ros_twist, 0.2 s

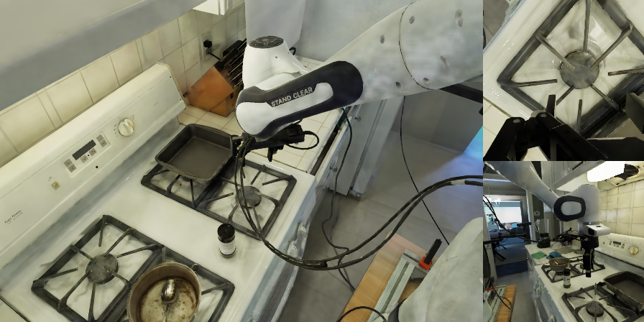R 508 -94 171, 3 -1 -100, 58 81 1, 74. Camera 158 390 781, 45 -54 -71, -76 -64 1

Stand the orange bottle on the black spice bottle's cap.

twist: {linear: {x: 0.095, y: -0.271, z: 0.007}, angular: {x: 0.00, y: 0.01, z: 0.01}}
gripper: {position: 0.074}
